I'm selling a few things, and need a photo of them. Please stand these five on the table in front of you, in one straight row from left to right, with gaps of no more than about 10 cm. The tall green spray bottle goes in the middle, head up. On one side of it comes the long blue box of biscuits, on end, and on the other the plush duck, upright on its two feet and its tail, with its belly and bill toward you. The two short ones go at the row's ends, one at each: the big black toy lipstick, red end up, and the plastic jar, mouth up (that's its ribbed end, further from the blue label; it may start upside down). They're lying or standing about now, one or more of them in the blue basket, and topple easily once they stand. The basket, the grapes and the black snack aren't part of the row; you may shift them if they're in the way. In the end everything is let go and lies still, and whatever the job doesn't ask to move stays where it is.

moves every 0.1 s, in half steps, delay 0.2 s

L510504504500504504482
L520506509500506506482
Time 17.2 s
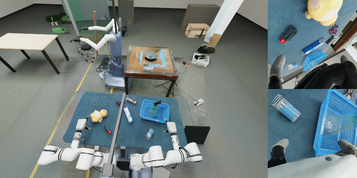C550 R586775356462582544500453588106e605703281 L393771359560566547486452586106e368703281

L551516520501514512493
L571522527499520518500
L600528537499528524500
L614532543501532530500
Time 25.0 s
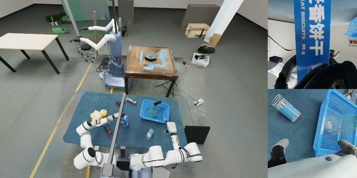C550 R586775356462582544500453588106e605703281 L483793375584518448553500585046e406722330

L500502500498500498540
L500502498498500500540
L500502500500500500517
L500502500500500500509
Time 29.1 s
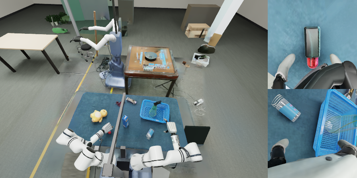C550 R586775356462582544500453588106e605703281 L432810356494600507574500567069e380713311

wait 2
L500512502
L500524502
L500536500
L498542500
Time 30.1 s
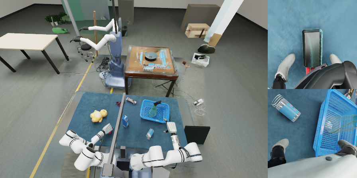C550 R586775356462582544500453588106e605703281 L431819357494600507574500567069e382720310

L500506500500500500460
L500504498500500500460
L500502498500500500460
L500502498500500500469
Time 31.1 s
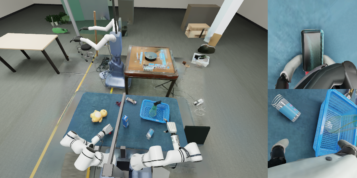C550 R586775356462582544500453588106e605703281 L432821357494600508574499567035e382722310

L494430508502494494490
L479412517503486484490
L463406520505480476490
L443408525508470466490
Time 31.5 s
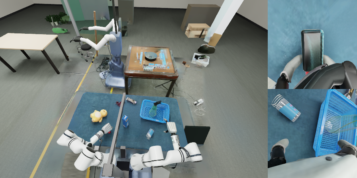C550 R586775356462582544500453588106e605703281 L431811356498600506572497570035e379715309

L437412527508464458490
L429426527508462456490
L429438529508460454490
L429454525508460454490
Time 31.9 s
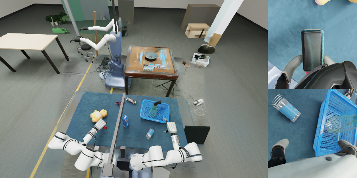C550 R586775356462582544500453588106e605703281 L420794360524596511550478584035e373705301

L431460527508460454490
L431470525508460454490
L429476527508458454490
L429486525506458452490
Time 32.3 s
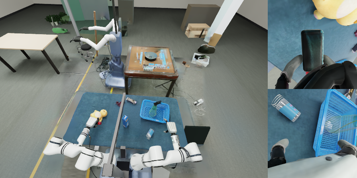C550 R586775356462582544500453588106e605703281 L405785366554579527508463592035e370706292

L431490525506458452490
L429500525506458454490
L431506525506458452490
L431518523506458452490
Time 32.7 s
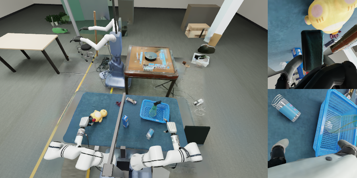C550 R586775356462582544500453588106e605703281 L391783371568556548467464587035e370712287

L431524523506458452490
L433536521504460454490
L435544521504460454490
L445554519504466460490
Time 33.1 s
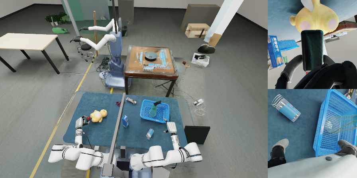C550 R586775356462582544500453588106e605703281 L379788375566532567436477574035e372720285

L455558516503472468490
L473560513501482478490
L484560511501490486490
L494544508502494492490
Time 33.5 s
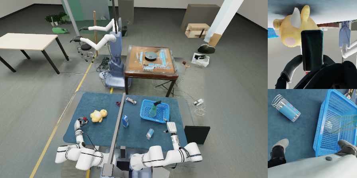C550 R586775356462582544500453588106e605703281 L368799378556514582418496557034e376730286

L500526506
L500506506
L500500504
L502496504
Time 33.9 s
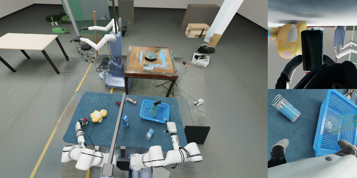C550 R586775356462582544500453588106e605703281 L366807378553511584415500553034e381737288

L502496504
L502496504
L502496504
L500496504
L500496502
hold
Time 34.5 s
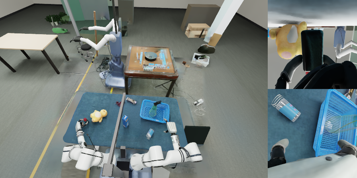C550 R586775356462582544500453588106e605703281 L366808379553511584415500553034e381737288

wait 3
L500508498
L500516496
L502524496
L504526496
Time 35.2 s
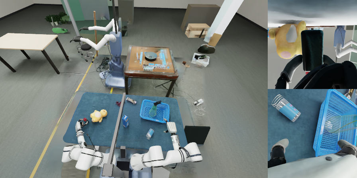C550 R586775356462582544500453588106e605703281 L366808379553510584415499553034e382738288

L504520498
L506514500
L504508500500500498540
L504506500500500498540
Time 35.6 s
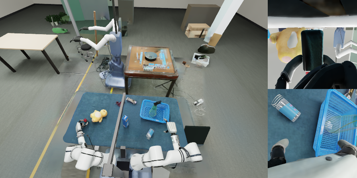C550 R586775356462582544500453588106e605703281 L366811378552510584415499553034e384741288

L504504500500500500531
L504504500500500500508
L502504500500500500505
L502502500500500500505
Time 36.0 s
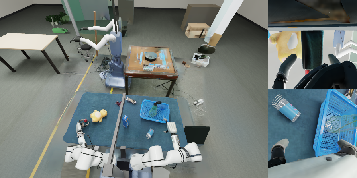C550 R586775356462582544500453588106e605703281 L366812378552510585415499553063e385742288

hold
hold
hold
hold
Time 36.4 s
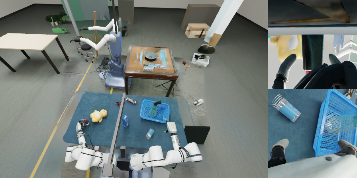C550 R586775356462582544500453588106e605703281 L366812378552510585415499553065e385742288

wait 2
L494492492
L489484486
L481460475498502502500
L480440467496502502500
L479428471494502506500
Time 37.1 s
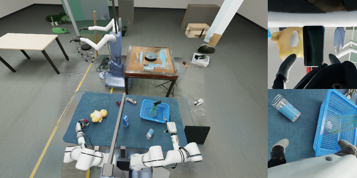C550 R586775356462582544500453588106e605703281 L366810377553510584415500553065e382739287

L485428479494504506500
L504436500490508508538
L517446515485510513538
L544450542477516519518
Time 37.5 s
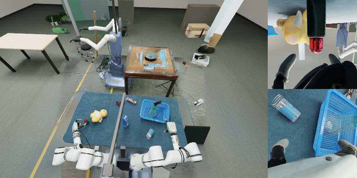C550 R586775356462582544500453588106e605703281 L364795372556519581418498557083e373722284

L559452557473520523505
L576460575469524523500
L578474580465526528500
L580482578465528528500
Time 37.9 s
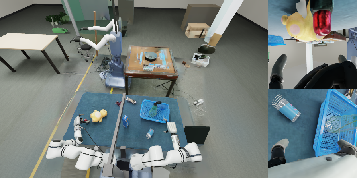C550 R586775356462582544500453588106e605703281 L375787382561545565428497569099e372706295

L573488569465526526500
L563490561465524526500
L557488559467524526500
L548490550471522521500
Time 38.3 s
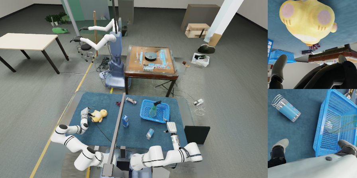C550 R586775356462582544500453588106e605703281 L388785395559569541442502581099e380692312

L544492544471520519500
L534494534475516517500
L535494530479516513500
L525500521482512511500
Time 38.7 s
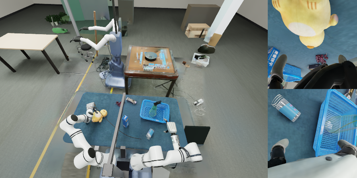C550 R586775356462582544500453588106e605703281 L396783405549586515454510588099e396682326

L523496521486508509500
L517500513488508507500
L517498513490506504500
L510502510490506504500
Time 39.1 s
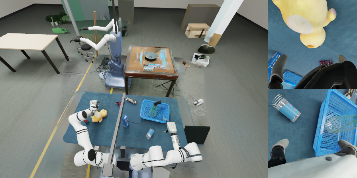C550 R586775356462582544500453588106e605703281 L400782410540592500461517591099e410679332

L517502513492504502500
L514504509492504502500
L517504511494502502500
L512506509492502502500
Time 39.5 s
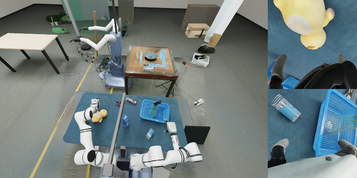C550 R586775356462582544500453588106e605703281 L401783412533594490466522592099e419681335

L508510506490504504500
L510516508490502502500
L512520507488504507500
L514534501488504507500
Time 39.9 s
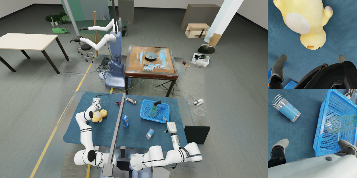C550 R586775356462582544500453588106e605703281 L403783414527595482469526592099e418685336

L514544497488506507500
L512556489490504504500
L513562487
L507550486496500500500
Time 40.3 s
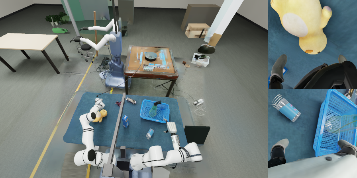C550 R586775356462582544500453588106e605703281 L405790415520594474472531591099e420695338

L500530490
L498512498
L498506498
hold
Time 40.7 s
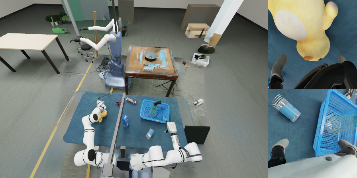C550 R586775356462582544500453588106e605703281 L407798413520594472472533590099e422702339

hold
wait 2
L500514496
L504530490
L507548482
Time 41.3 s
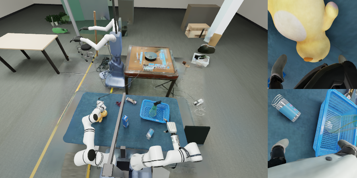C550 R586775356462582544500453588106e605703281 L406799413520594472472533590099e422702339

L507554482
L505546484
L505536488
L504524492
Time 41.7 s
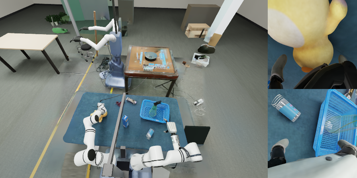C550 R586775356462582544500453588106e605703281 L408808410521594472472533590100e423707338

L502516494
L500508496498502502460
L500508496498500500460
L504506496500498498460
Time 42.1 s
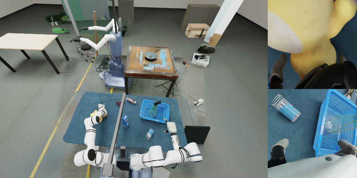C550 R586775356462582544500453588106e605703281 L408812409519594472473533590091e424709338

L504508494500500498460
L504506494498502500460
L504506494498500500460
L504506494
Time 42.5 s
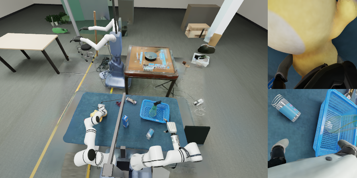C550 R586775356462582544500453588106e605703281 L408812409519594472473532591077e424710338

L504506494
L504506494
L504506494
L504506494
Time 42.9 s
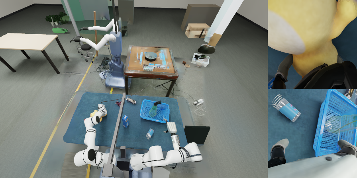C550 R586775356462582544500453588106e605703281 L408812409519594472472532590077e424709338

L504506494
L504506494
L504506494
L504506494
L502494498
L502484500
L500458502502498498490
L496436508506498496490
L490434510510500498490
L492444506512498495490
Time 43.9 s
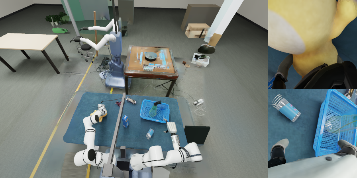C550 R586775356462582544500453588106e605703281 L409807408522593472471533590077e423704338

L494458500510502498490
L492462504510500498490
L494470498510500498490
L496474498512498495490
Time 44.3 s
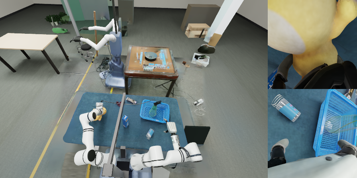C550 R586775356462582544500453588106e605703281 L407798408527594480470528591077e420692338

L492476494512502497490
L492476492514500495490
L490478490516498495490
L492478492518496493490
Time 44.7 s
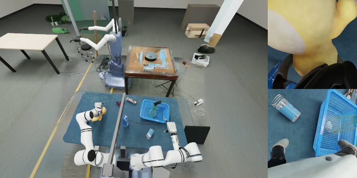C550 R586775356462582544500453588106e605703281 L407794406533594489468522592077e416686336

L491478486524494489490
L491478482527490487490
L489480476533488484490
L491478474539488480490
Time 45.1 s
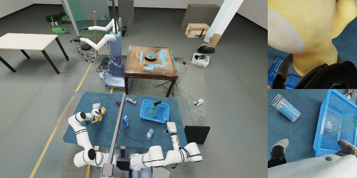C550 R586775356462582544500453588106e605703281 L407791403542591504464512593076e404685331

L489478468543486476490
L488478464545482474490
L492478462547482474490
L494478462547482474490
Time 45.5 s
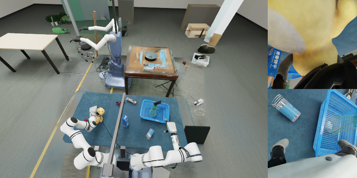C550 R586775356462582544500453588106e605703281 L405787396554577533454494589076e389694323

L496478462547484472490
L496480462545482472490
L492482458547482472490
L496480458549480470490
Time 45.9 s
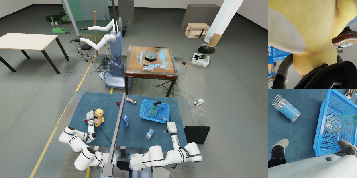C550 R586775356462582544500453588106e605703281 L404783389561549562440478577076e382714313

L496486458545482474490
L498490462543484474490
L499502468535486478490
L501516476527488485490
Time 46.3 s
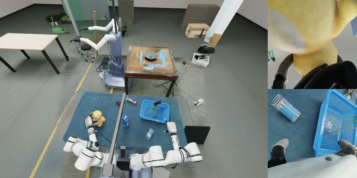C550 R586775356462582544500453588106e605703281 L402781380558512581424470558076e385734302

L501516486518494491490
L502512492510498494490
hold
hold
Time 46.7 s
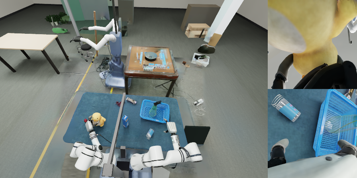C550 R586775356462582544500453588106e605703281 L402784376552491585417469547076e393747296

L502496502
hold
hold
hold
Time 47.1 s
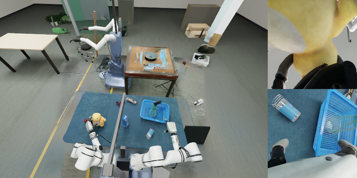C550 R586775356462582544500453588106e605703281 L402784376552491585417470547076e394748295

hold
L500508498
L500518494
L502526492
L502526492500500498490
L502518494
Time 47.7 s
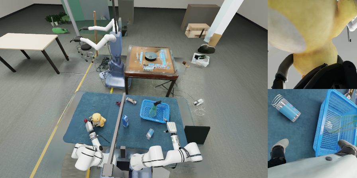C550 R586775356462582544500453588106e605703281 L402786375552490585417469547076e395749295

L502512496
L502506498498500500534
L502504500498500500534
L500504500500500500526
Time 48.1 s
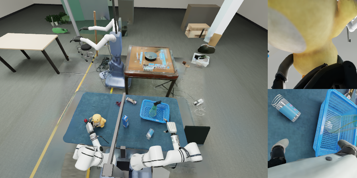C550 R586775356462582544500453588106e605703281 L402789374552489585417470547076e397751293

L500504500500500500507
hold
hold
hold
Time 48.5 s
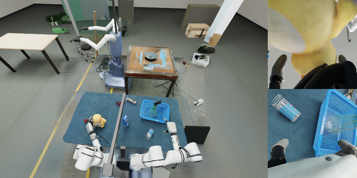C550 R586775356462582544500453588106e605703281 L402789374552489585417470547099e398751293

hold
R494504496500496496470 L498494490
R488510495502494492470 L495486482
R473522487503486486490 L488468464498502506500
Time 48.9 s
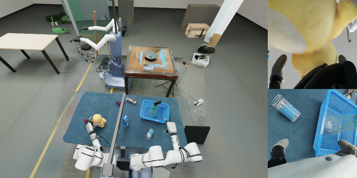C550 R586775356462582543499453588098e605703281 L402789374552490585417470547100e397750293

R461530480503480480500 L484454451496504510500
R445542473505472470500 L478452451495508518500
R434550469506466464500 L480456459491512524500
R424556463506462460500 L483466473488520535500e441438477
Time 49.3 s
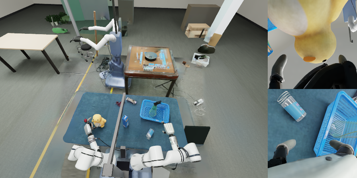C550 R580780353469586542483452586075e605707281 L400783367554495584420468550100e389745291

R422556462506460458500 L483474485484526543500e441428483
R424556463504462462500 L485480489478530549500
R432552467504466466500 L487478489477532555500
R443548473503472472500 L488478491478530553500
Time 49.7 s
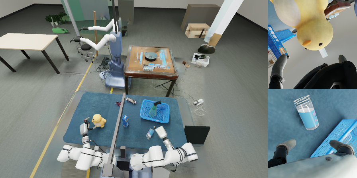C550 R566791346486590540447459574075e604714283 L397777362564520574439455565100e378732289

R449546478503476476500 L488480493480528549500
R461548490501482482500 L492484494484524539500e483416513
R468552495499486486500 L494486496485520531500e490428506
R482540499502492490500 L498492496489512521500
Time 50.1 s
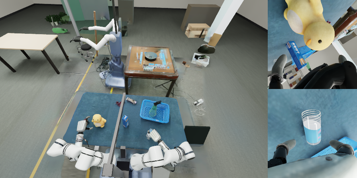C550 R555800341497591541427470561075e602719286 L394773360563554556472449581100e371713293

R488526499500494496500 L498494498495508512500
R496512498 L500498498498504506500
R498504498
hold
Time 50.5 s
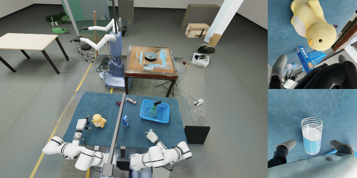C550 R552807341500591542422474557075e600724287 L393771359559565547485452586100e370704294

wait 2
R496512502
R496524506
R496536510
R497540516
